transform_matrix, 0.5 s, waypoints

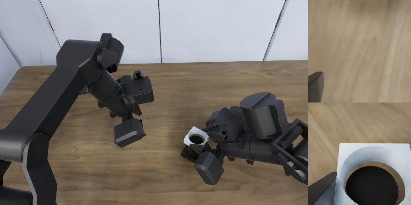R 227 -3 83, 45 68 -57, 84 -55 0, 42. L 267 144 100, 7 -39 -92, -97 -23 2, 66. Camera -65 62 556, 66 8 -75, 5 -100 -6
right matrix: 0.314 0.835 0.451 0.227 0.479 -0.550 0.684 -0.003 0.820 0.001 -0.573 0.083; gripper: 0.042
left matrix: 0.213 -0.974 0.075 0.267 -0.892 -0.225 -0.393 0.144 0.399 0.017 -0.917 0.100; gripper: 0.066

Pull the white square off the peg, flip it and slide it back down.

right matrix: 0.311 0.837 0.451 0.228 0.479 -0.547 0.686 -0.003 0.821 0.002 -0.571 0.036; gripper: 0.000
left matrix: 0.212 -0.974 0.074 0.267 -0.892 -0.224 -0.393 0.144 0.400 0.017 -0.917 0.100
